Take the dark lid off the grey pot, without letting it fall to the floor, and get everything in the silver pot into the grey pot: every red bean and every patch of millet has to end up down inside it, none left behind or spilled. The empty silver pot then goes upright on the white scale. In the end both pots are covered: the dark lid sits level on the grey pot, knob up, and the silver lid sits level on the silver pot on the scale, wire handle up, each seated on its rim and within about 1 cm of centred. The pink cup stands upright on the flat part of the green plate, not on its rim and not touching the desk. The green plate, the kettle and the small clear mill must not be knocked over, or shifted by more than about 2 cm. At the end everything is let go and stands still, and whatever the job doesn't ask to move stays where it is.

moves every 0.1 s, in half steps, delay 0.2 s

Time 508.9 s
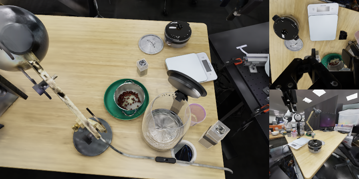C563 R573615377475597496516500401058e710539379

R468548535502482489500
R464556543502480489500
R470544530500484492500
R467546533502484491500
R466548534502482491500
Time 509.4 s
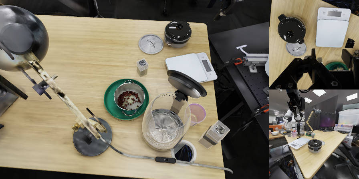C563 R569625387482598495526500403058e697533380

R464556543504480490500
R470544530502484491500
R467546533502484491500
R465550533502482491500
R461558540502480491500
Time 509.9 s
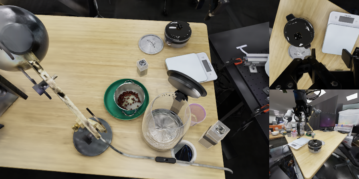C563 R564634396488599496536500407058e683529380

R469544525501486493500
R466546525500486492500
R464546524498484493500
R463548526500484494500
R466544523500488494500
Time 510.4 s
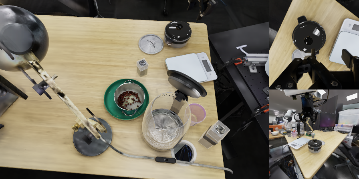C563 R560643406494600499546502411058e669528379

R468538514500490494500
R471530508498492496500
R472524504497492497500
R476520500497494500500
R477516495497496500500
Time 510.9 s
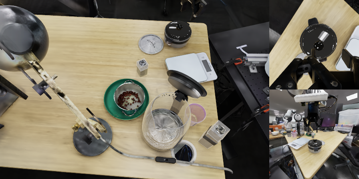C563 R557651413499600501553501416058e656528377

R480514492
R481512491496496502500
R481512491
R483512489496498502500
R484508485
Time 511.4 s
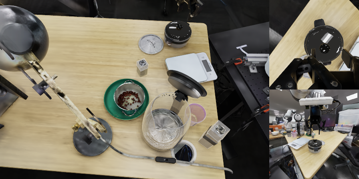C563 R555654417500600502557502418058e650529375

R487504482
R488500478
R489498476494502503500
R489496476494502503500
R489496476494502503500
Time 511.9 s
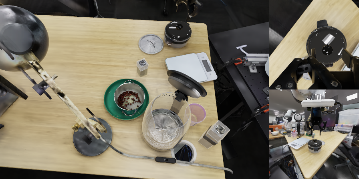C563 R554656418501600503558502418058e647530375

R492498479
R495498485
R500498492
hold
hold
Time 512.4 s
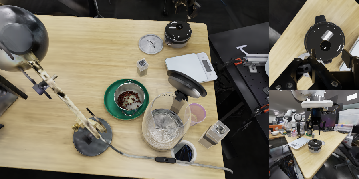C563 R553656415500600501557501418058e647530374

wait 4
R499522499
R496542499
R494546500
R496554504
R496554504
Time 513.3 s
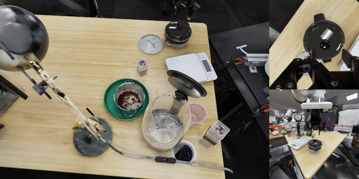C563 R553657415499600499557500418058e646530374

R497552503
R497546503
R500540503
R500536503
R501534501
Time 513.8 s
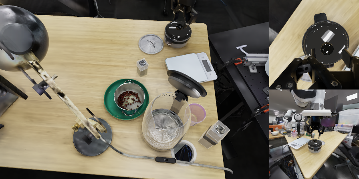C563 R552664415499600499557500418058e640532372

R503532503
R503532503
R503526503
R502520504
R502516504
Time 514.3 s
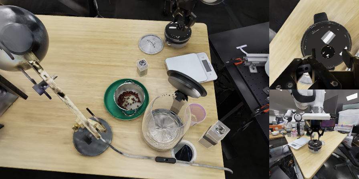C563 R552668414499600500557500418058e638533371

R502514504
R502514504
R502514504
R502512504
R502508504
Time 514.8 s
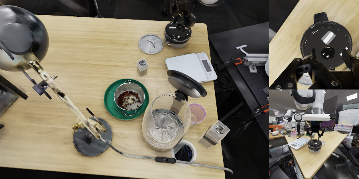C563 R552669414499600500557500418058e637533371

R500504503
hold
hold
hold
hold
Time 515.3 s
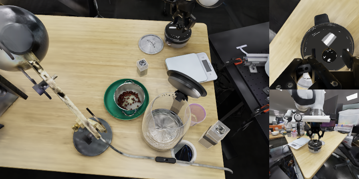C563 R553671415500600500557500418058e636533371

R499498499500500500460
R499498499500500500460
R499498499500500500460
R500498500500500500460
R500498500500500500462
R501500499499500499471
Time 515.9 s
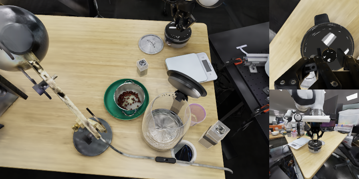C563 R553671415500600500557501418034e636533371

R501500499499500499471
R501500499499500499471
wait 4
R493474496499494499490
R481450491499490499490
R454446482501484499490
R432452473501478499490
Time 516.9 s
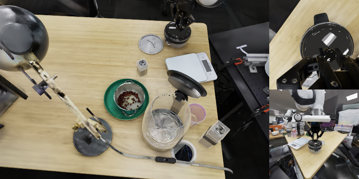C563 R552670415500600500558500419029e636533371

R419464467503476500490
R438480476503480497490
R434496480504482496490
R427506479504482496490
R413510474503482497490
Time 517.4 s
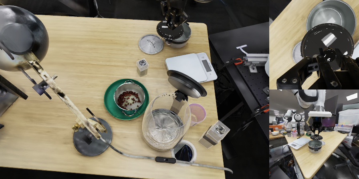C563 R541662409499600499567500426029e634534370

R426510480503486497490
R423516483503486497490
R420518484503486497490
R410520480501484499490
R426516486501488499490
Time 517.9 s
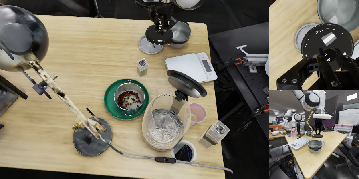C563 R528664403499600500575500434029e625539367

R423522483501486499490
R420524484501486499490
R411528478501484499490
R426524483501488499490
R423528483501486499490
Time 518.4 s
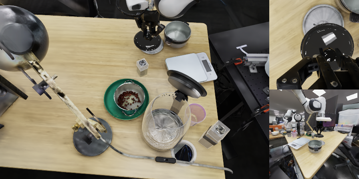C563 R515668398499600500581501441029e615546365

R419532482501486499490
R413534480501484499490
R433524487501488499490
R439530490501488499490
R447530492500488500490
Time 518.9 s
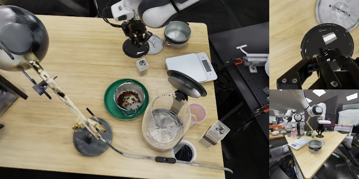C563 R502674393500600500586500449029e606555364

R450530492500488500490
R454528493500490500490
R464518497500494500490
R474516498
R482512502
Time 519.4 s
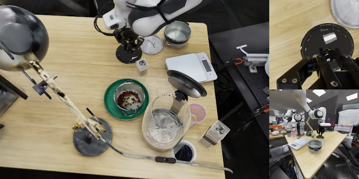C563 R495680391500600500590500456029e600563365

R487512502500498500490
R489512500
R489514500
R487514502501498501490
R487512502
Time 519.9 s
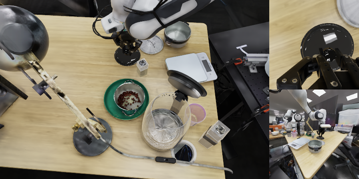C563 R493684391500600499590499457029e598566365

R486506503
R487504502
R487504502
R487504502
R487504502
R487504502
R489504503
R492504503
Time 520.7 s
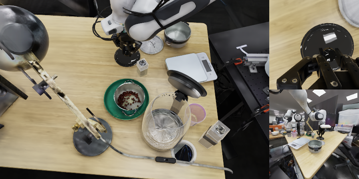C563 R493685390501600499591499458029e597568365

R494504503
R497504503
R497504503
R499504501
R499504501
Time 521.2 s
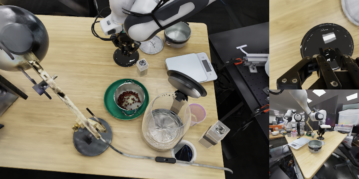C563 R492685390500600500591500458029e597568365

R500504503501500501521
R500504503501500501521
R500504503501500501521
R504502501501500499514
R507500498500500497506
R507498498
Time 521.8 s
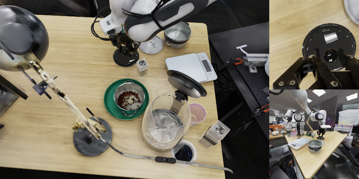C563 R491686391499600500591501458047e597569365

R507498498
R507498498
R507498498
R507498498
R507498498
R507498498
R507464495499496499500
R507430493496494499500
R510402466486482503487
R512382440478470507487
R519390423473466508490
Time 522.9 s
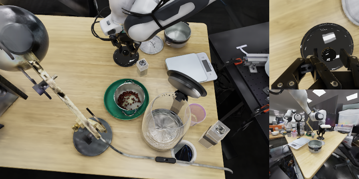C563 R492684390500600499591500459049e597567365

R528408414472466510500
R533432417473470508500
R539448413472470507500
R542456411473470505500
R539462419473474505500
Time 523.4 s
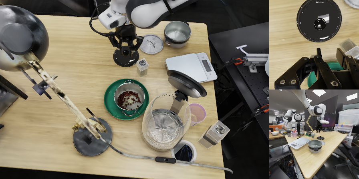C563 R493669376498599486598499479037e603558367

R542468419473474505500
R548472419472472504500
R546478426475474504500
R548484424473474503500
R548488427475476504500
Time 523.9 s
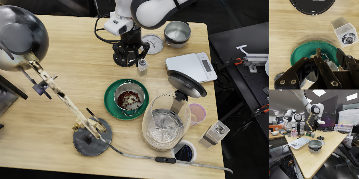C563 R499666360502596471600497497037e607554368

R545488433475478504500
R536488452480484504500
R531484460483486504500
R527482468485488502500
R524480468485490502500
